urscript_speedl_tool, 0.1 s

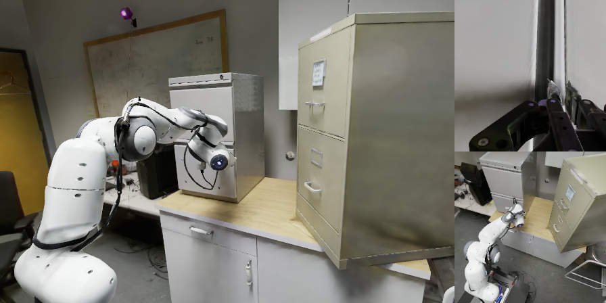R -71 250 1222, -8 -1 100, -3 -100 -1, 14. Camera 590, -1 23 97, 100 5 0

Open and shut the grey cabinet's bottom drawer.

speedl(in_tool([-0.005, 0.000, 0.007, 0.00, 0.00, 0.00]), a=5)
rq_move(254)
